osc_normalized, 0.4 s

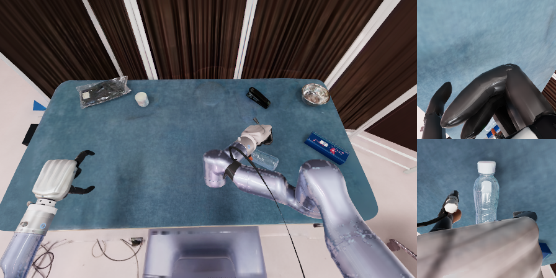R 451 -198 86, -9 -18 -98, 88 -48 1, 87, tips 1 76 138, -5 149 149, -15 76 83, -32 81 78, -49 78 72. L 350 358 149, 40 -44 -80, 89 -2 46, 95, tips 10 70 139, 22 153 144, 24 81 83, 41 86 74, 58 82 68. Camera 146 -1 725, 48 -2 -88, -3 -100 1

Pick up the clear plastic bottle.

[0.012, 0.021, -0.008, -0.005, 0.002, -0.009, -0.78, 0.000, 0.000, 0.000, 0.000, 0.000, 0.000, 0.000, 0.000, 0.000, 0.000, 0.000, 0.000, 0.000, 0.000, 0.000, 0.000, 0.000, 0.000, 0.000, 0.000, 0.000, -1.00, 0.000, 0.000, 0.000, 0.000, 0.000, 0.000, 0.000, 0.000, 0.000, 0.000, 0.000, 0.000, 0.000, 0.000, 0.000]
